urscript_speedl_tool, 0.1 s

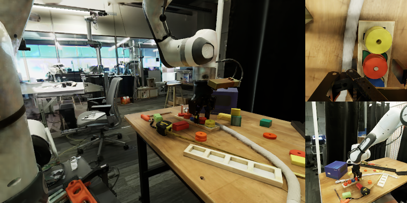R 200 221 599, 0 100 0, -85 0 -53, 56. Camera 246, -1 22 98, 100 3 0

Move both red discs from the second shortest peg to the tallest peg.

speedl(in_tool([-0.001, -0.002, -0.012, 0.00, 0.00, 0.00]), a=5)
rq_move(94)
